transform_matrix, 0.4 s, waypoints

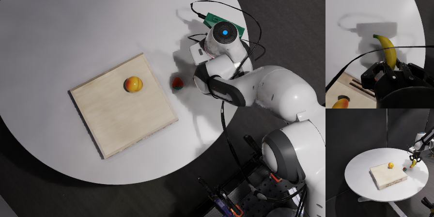R 600 -215 48, 1 -1 -100, -92 -40 -1, 33. Camera 458 139 1480, 8 -7 -99, -65 -76 0
matrix: 0.400 -0.916 0.012 0.600 -0.916 -0.400 -0.012 -0.215 0.016 -0.006 -1.000 0.048; gripper: 0.033

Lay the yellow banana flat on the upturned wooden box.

matrix: 0.504 -0.864 0.001 0.608 -0.864 -0.504 -0.003 -0.167 0.003 0.000 -1.000 0.152; gripper: 0.000
